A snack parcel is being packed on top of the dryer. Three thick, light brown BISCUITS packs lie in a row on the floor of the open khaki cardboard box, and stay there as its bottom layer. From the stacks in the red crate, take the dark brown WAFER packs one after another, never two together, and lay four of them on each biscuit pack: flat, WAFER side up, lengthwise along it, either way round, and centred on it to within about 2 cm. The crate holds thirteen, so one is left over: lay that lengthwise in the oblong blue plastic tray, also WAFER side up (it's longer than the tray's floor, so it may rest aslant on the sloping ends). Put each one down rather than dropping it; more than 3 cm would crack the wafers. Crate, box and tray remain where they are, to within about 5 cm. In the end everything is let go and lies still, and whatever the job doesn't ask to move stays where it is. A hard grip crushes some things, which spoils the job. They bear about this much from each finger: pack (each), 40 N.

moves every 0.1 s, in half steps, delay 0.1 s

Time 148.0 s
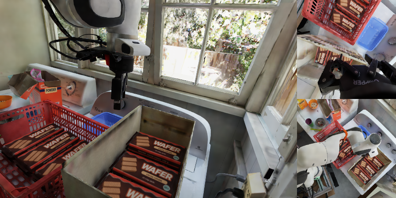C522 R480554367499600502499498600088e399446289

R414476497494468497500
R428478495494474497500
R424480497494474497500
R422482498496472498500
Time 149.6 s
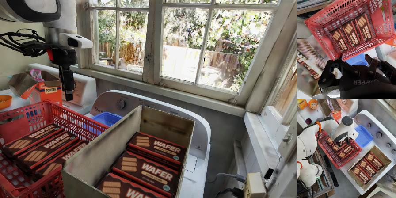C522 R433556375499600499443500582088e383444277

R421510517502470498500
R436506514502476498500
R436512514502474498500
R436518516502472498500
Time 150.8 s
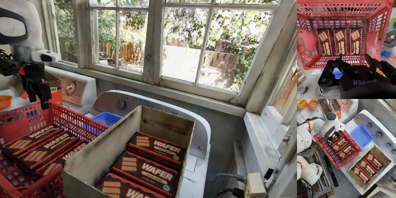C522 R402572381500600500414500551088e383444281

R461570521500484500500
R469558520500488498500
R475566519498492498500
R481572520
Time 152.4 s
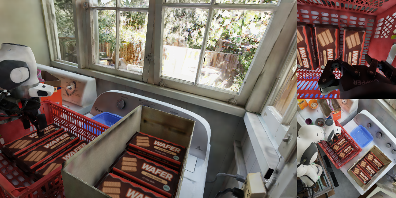C522 R392604382499600499410499543088e394450308

R509516521
R509512523
R507506523
R507500523
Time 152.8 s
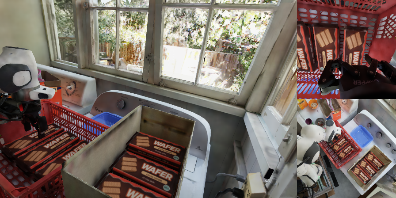C522 R392607381499600499410499543088e395451310

R507498523
R507496523
R507496521
R506496517
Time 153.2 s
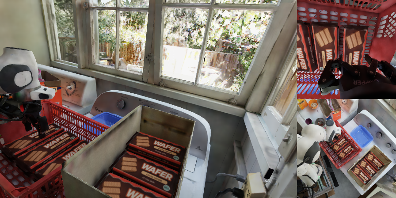C522 R392607383499600500410499543088e396452311

R505498511
hold
hold
R500500496
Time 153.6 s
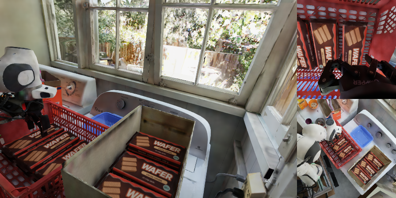C522 R393607385500600500410500544088e396452312

R500500496
hold
hold
hold
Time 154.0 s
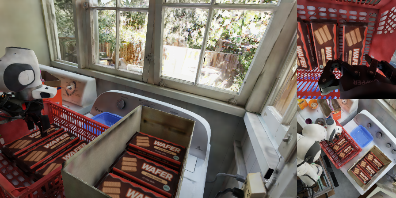C522 R393607385500600499410500544088e396452312

hold
R500504500
R500510500500502500500
R500518500
R498524502
R498526504
R495526505
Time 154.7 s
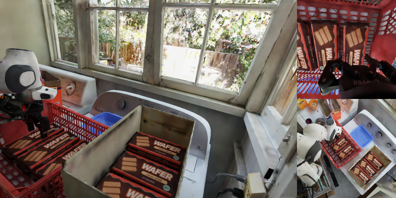C522 R394609384501600498411502545088e397453314

R495520507
R495516507
R497510508
R497508508
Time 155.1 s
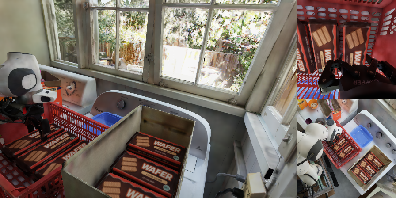C522 R393611383501600497411502545088e397454316

R497506508506500503500
R497506508506500503500
R495506507
R497506506
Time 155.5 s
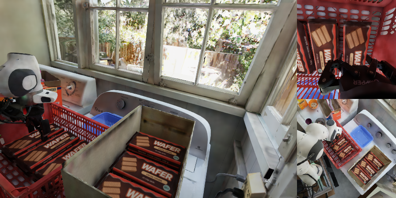C522 R393612384500600498411501545088e398455316

R498504504504500500460
R498502500502500500460
R498480498502500500460
R498460498500502500460
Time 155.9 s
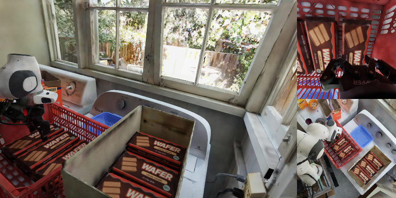C522 R393612385500600499411500545076e398455317

R500416496500502500460
R505374493500500500460
R522338483500500498490
R538318472
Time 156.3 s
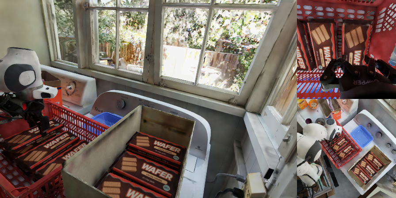C522 R393605386499600500412499547076e395452311

R532360468
R546370453498512498490
R557378445498526500490
R582378438498540502490
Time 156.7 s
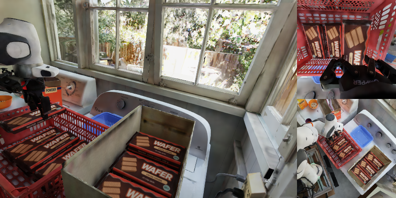C522 R399584385501600501414500551076e388446293

R603376434500548502490
R601394436500548502490
R588414438500544502490
R573432445500540502490
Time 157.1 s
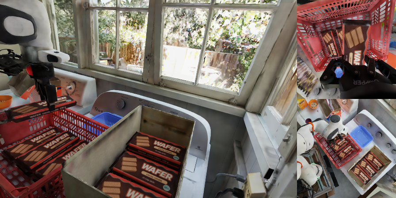C522 R415569378501600500427501568076e383444280

R548452457500530504490
R547458459500530504490
R555460458500530504490
R566458456500534504490
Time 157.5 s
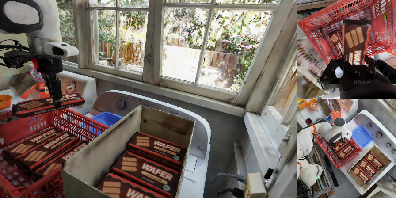C522 R425563373501600500439501580076e381444274

R557462463500528504490
R561462463498528504490
R563462463498530502490
R573462461498532502490
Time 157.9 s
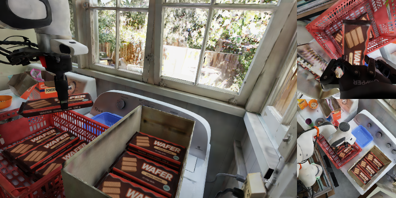C522 R435560368500600501452500588076e380445273

R563466465498526502490
R565468464498528502490
R569470464498530502490
R577472461496532501490
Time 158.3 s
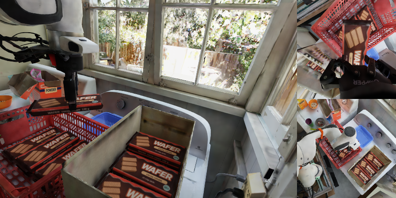C522 R446557363500600501466499594076e380445273

R564476468496526501490
R568480468496526501490
R572482469496528503490
R581484464496532503490
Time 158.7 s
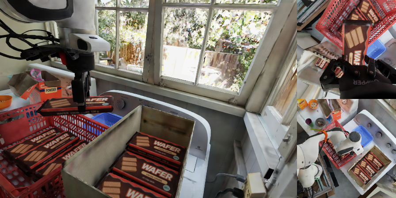C522 R457555358501600502480499598076e381444274

R568484470496526503490
R572486471496528503490
R574488471498530504490
R583488466498532504490
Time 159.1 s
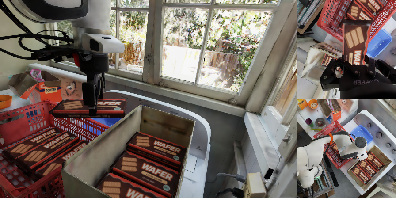C522 R468554353502600501495499600076e385444276

R568488472498526504490
R572490471496526503490
R574490471496528503490
R583490468497532506490
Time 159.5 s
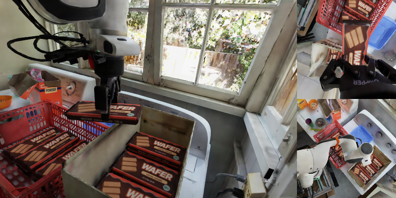C522 R479553348502600501510498600076e389444279

R570490472497526506490
R574492471497528506490
R576494473497528506490
R578492471497530506490
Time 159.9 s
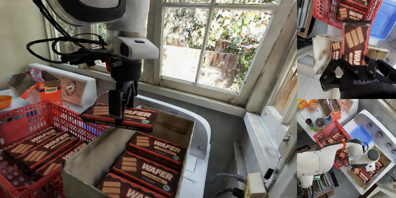C522 R491553343502600501524498597076e395445282

R567492476497526506490
R561494479497520506490
R550494484497514506490
R542494487498510504490
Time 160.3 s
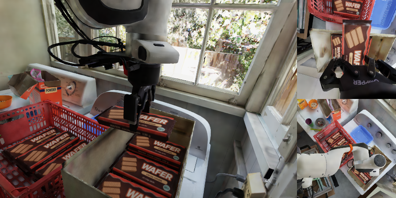C522 R501554338502600501536499593076e401446285

R536494488498508504490
R529494491500506504490
R523492493499504506490
R517496494
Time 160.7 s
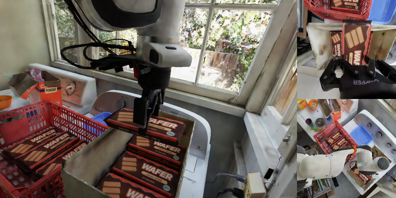C522 R507554336502600500540499592076e404446286

R512500497
R508504499
R506508499
R504504500
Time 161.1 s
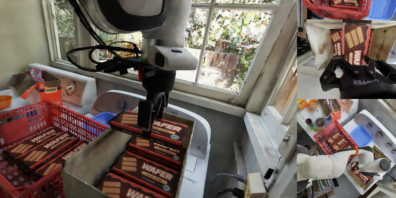C522 R509556335501600500541500591076e407447287

R504498502
R503494504
R503490504
R501490504
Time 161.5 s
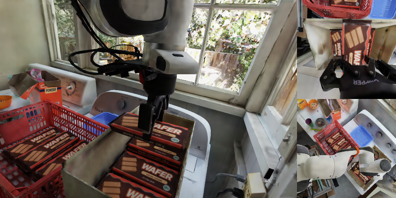C522 R509557335501600499542501591076e408447288

R501490504
R500492504
R496496503
R495498505
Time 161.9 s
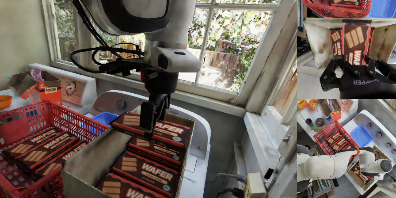C522 R510556335501600499542500591076e408447288

R495500505
R496500503
hold
hold
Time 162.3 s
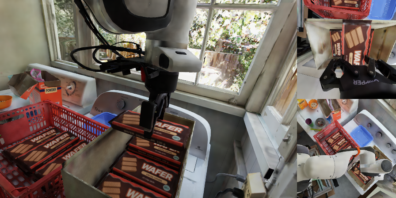C522 R510556335499600500541500591076e408447288

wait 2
R502516500
R506532501
R508560503
R512584503
R512584503
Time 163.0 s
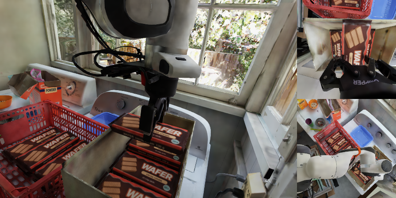C522 R510560335498600500541501591076e410448289

R510594503
R508596503
R506596501
R500598500
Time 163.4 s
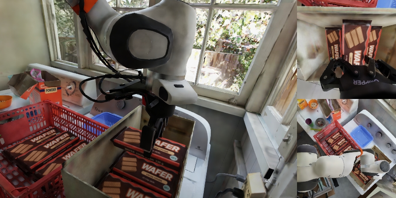C522 R511573336497600499541502591076e416451293

R496598498
R494584497
R492570497
R494546499
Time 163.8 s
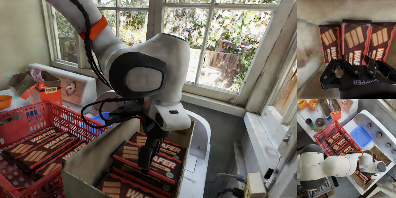C522 R511587335497600499541502591076e422454296

R494530499501500494490
R494514499501500494490
R494508499
R494508499
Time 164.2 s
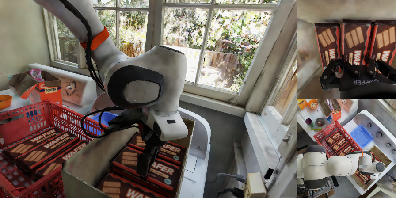C522 R511591335497600499541502591076e425456298

R494508499
R494508499
R494510499
R492508499500500496514
R492506499500500496513
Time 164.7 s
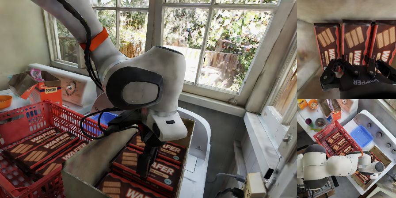C522 R511592335499600500541501591076e424456297

R492484499500500498513
R494460499500500500506
R494410501500496500500
R490370501500492500500
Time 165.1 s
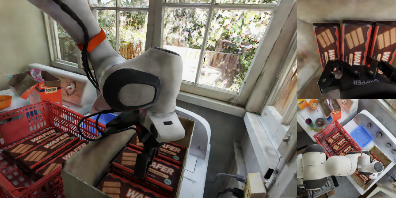C522 R510591336500600500541500591088e423455297

R469342504498476502500
R453330508498462502500
R425344517496452500500
R403364522496448500500
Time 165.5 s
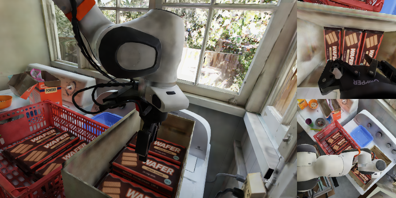C522 R507573338500600502531499595088e413450292

R390400523496452500500
R389430519496456501500
R393450515496460501500
R423466503494470501500
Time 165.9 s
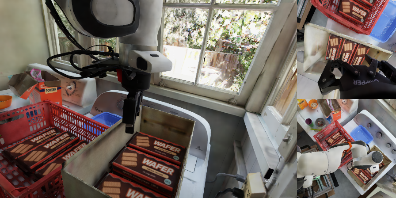C522 R493558345500600502508498600088e400445285

R425474503494470499500
R421478506496468500500
R410478513496466500500
R427478507496472500500
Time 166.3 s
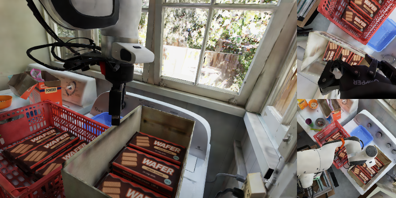C522 R482556348500600501493498600088e393444282

R422478509496472500500
R420482510496470500500
R411486515496466500500
R426486511498472500500
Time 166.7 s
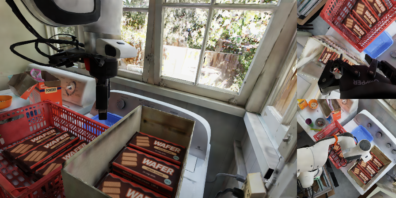C522 R471556352500600501478499598088e388444278

R424488511498472500500
R422490513498470500500
R413494518500468500500
R428494515500474500500
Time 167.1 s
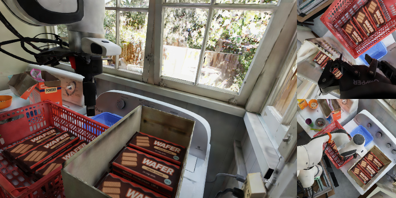C522 R460556356500600500464500593088e384444276

R425498517500474500500
R425504521502470500500
R418510526502468500500
R435506522502474500500
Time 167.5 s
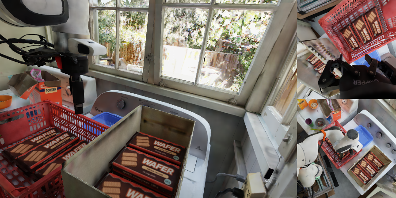C522 R448558359500600499451501587088e381444273

R435512522502474500500
R435518524504470500500
R426526527504466500500
R441520521504474500500
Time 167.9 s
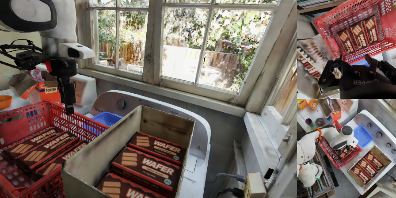C522 R438562363500600498439501580088e380445273

R443530521502474500500
R447540524502472500500
R442552527502468500500
R453544524502474502500
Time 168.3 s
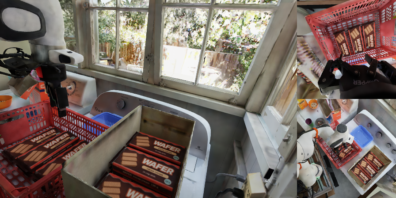C522 R429568366501600499429501570088e381444273

R459554523502472502500
R463562524502470502500
R463574524502468502500
R469560520500474502500
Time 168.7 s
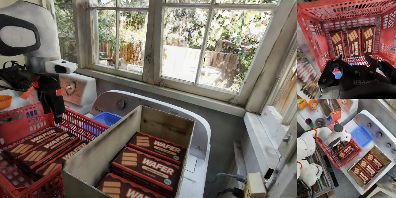C522 R422577368501600500420501559088e383444278

R476566517500480502500
R484572518500484502500
R486578516500486500500
R490568515498488500500
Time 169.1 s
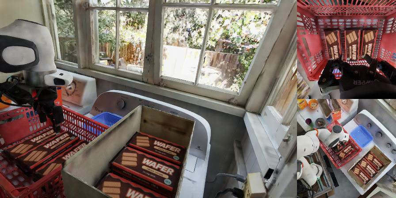C522 R418588369500600500414500552088e388445287

R494562513498492500500
R498554514
R502546514
R504540515
